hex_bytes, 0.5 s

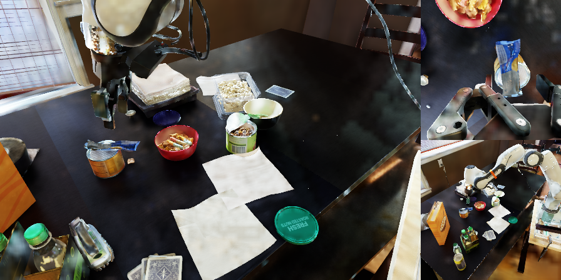R -234 341 545, -17 99 1, -17 -2 -99, 66. Camera 493, -3 61 79, 100 4 0

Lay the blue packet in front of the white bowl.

73B8597DA7F47D075C3F1
